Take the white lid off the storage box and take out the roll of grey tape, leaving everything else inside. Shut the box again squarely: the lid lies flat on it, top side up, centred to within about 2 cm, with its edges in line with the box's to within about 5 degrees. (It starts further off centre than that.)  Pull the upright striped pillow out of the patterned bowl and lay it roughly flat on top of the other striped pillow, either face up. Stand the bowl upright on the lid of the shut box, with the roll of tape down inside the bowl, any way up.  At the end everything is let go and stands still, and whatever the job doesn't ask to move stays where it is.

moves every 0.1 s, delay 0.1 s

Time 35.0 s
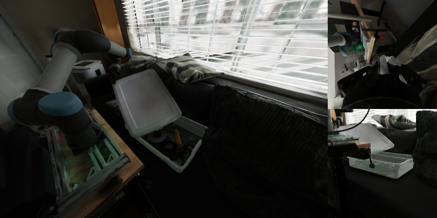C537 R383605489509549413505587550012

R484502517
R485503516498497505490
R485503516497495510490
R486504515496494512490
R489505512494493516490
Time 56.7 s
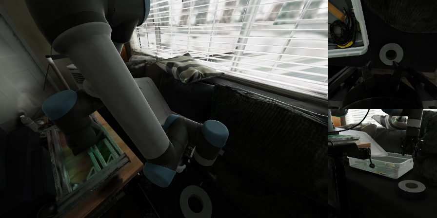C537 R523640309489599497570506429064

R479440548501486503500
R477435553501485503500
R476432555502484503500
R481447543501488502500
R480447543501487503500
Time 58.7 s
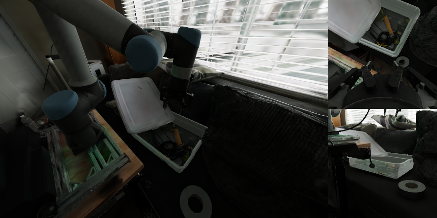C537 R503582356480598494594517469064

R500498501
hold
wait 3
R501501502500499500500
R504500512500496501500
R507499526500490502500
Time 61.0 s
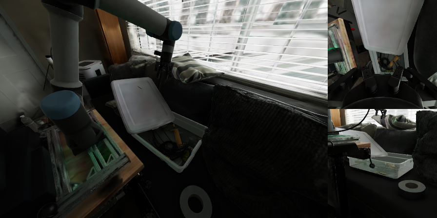C537 R488579443475592471571538560064

R435506575497473507500
R409508589496465508500
R384510597494460510500
R401509579495466508500
R379510581494462509500
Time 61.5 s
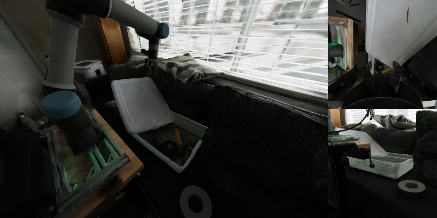C537 R464580471479589460543545579064

R409508556495472506500
R388510557494468507500
R372512554493465508500
R394511542495472506500
R382512538494470506500
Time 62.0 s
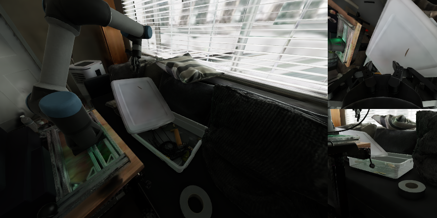C537 R431582492488586450510551585064

R378512531494470506500
R404510522495476505500
R402511516494476505500
R408511511494478504500
R416510507495480503500
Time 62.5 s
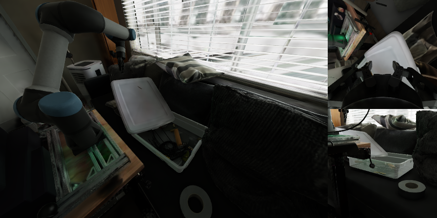C537 R398584501499583444483555581064

R433509504496484503500
R455507502497489502500
R474506500498494501500
R487505500498497500500
R494504499
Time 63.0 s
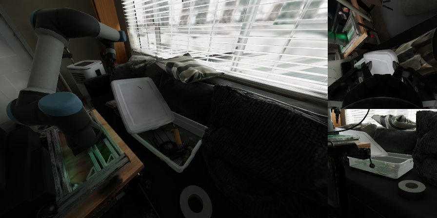C537 R380586503505581441469557576064

R497504499
R499503499
R500503499
R500502500
R501502500
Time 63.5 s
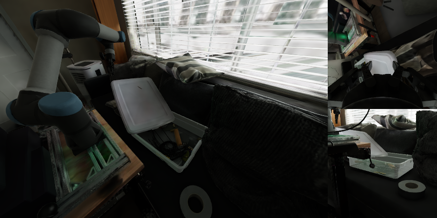C537 R378587503506580440469558575064

hold
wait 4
R499505501498500500500
R498510502495499499500
R497516502492499498500
R496520503490499497500
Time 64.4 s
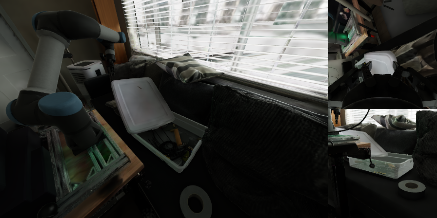C537 R379588503506579439469560574064

R496520503490499497500
R496521502489499497500
R496521501489499497500
R496522501488499497500
R496523501488499497500
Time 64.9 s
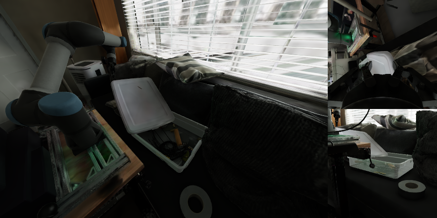C537 R378594504509572431470568567064

R497518500490499497500
R498518497489499497500
R500516494488499497500
R501516492488498496500
R502515491488498496500
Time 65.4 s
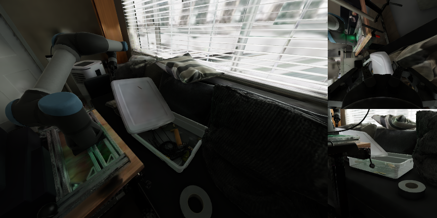C537 R377600503512563423472576558064

R501512492490498497500
R502510491491499497500
R502509491492499498500
R502508491492499498500
R502508491492499498500
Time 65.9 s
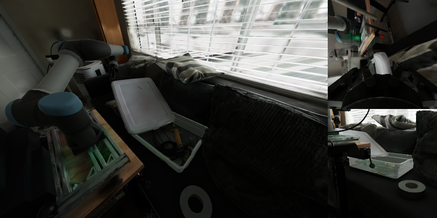C537 R378604501515554417474583549064

R502507492493499498500
R502507492493499498500
R502506493494499498500
R502506493495499499500
R501504495496499499500
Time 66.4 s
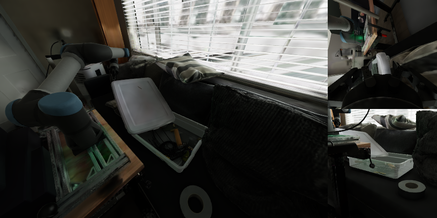C537 R379606498517548414475587543064

R500503496497499499460
R500502498498499500460
R500501499499499500460
hold
R499500499499500500460
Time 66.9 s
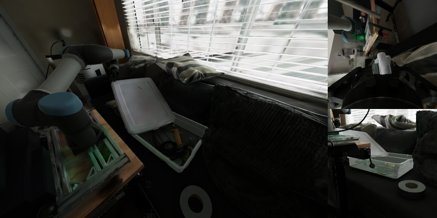C537 R379607497518545412475588540041

R499500499499500500466
R499500500500500500476
R499500500500500500476
R499500501501500500485
R500500501501500500487
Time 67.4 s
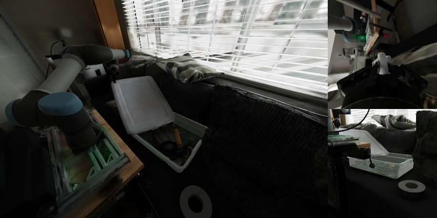C537 R379607497518544412475588539014

R500500501501500500487
R500500501500500500487
hold
hold
hold
